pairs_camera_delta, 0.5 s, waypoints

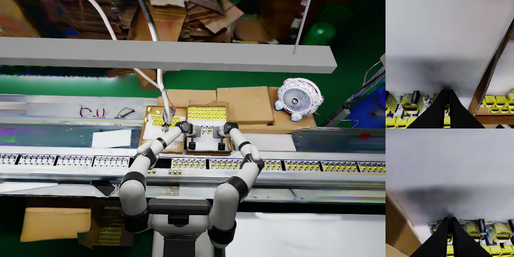R 171 36 1429, -1 15 99, -100 -2 -1, 6. L -4 31 1426, -2 15 99, -100 -4 -2, 5. Camera 1288, 2 -48 -88

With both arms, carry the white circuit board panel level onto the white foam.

R: position x=-2 y=+0 z=+1 rotation rx=+0.1 ry=-0.1 rz=+0.1 grip=+12 | L: position x=+0 y=+0 z=+1 rotation rx=+0.1 ry=-0.1 rz=+0.0 grip=+13
